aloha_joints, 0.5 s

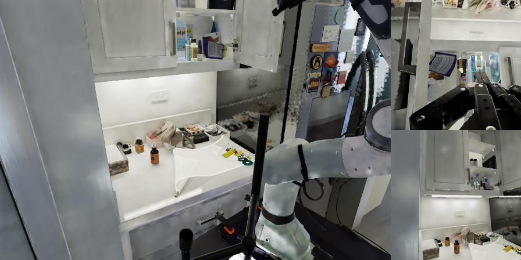R joints 5 -65 -11 -104 -10 95 -7, 200 -132 745, 81 -7 -58, 8 100 0, 2. Camera -361 667 678, 73 -56 -39, -61 -79 0
[0.087, -1.127, -0.192, -1.808, -0.175, 1.662, -0.114, 0.02]

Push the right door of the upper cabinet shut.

[0.090, -1.108, -0.197, -1.793, -0.168, 1.673, -0.115, 0.01]
